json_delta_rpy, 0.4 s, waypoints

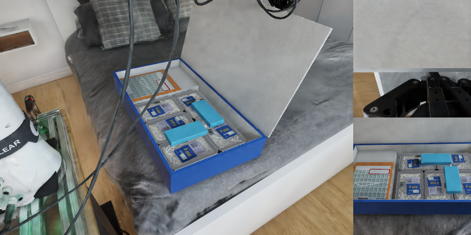R 838 155 399, 30 7 -95, -4 100 6, 0. Camera 216 -453 682, 24 72 -65, 91 -40 -11

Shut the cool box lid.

{"arm": {"position": {"x": -13.1, "y": -0.9, "z": 4.4}, "rotation": {"roll": -0.2, "pitch": 0.5, "yaw": 0.2}}}
